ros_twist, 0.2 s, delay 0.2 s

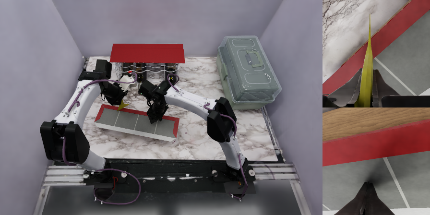R 245 79 82, 5 12 -99, -52 -85 -13, 0. L 322 245 148, 27 -36 -90, -84 -55 -3, 7. Camera -110 43 852, 49 -1 -87, -1 -100 0

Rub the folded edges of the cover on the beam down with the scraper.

right_twist: {linear: {x: 0.000, y: 0.000, z: 0.000}, angular: {x: 0.00, y: 0.00, z: 0.00}}
right_gripper: {position: 0.000}
left_twist: {linear: {x: -0.004, y: 0.001, z: 0.071}, angular: {x: 0.00, y: 0.01, z: 0.00}}
left_gripper: {position: 0.000}
